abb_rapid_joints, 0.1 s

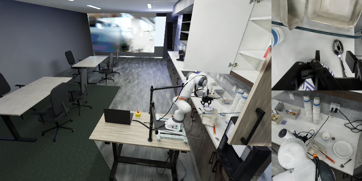R joints 28 13 14 -130 -36 150 -12, 444 364 153, 30 -6 -95, -94 13 -30, 50. Camera -340 -1300 1191, -13 88 -46, 99 15 0
MoveAbsJ [28.3,13.2,13.6,-130.0,-35.7,149.5,-11.6], vmax, fine, tool0;
g_MoveTo 50.5;

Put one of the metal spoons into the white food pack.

MoveAbsJ [24.7,20.4,18.4,-122.7,-25.8,146.7,-28.3], vmax, fine, tool0;
g_MoveTo 51.3;
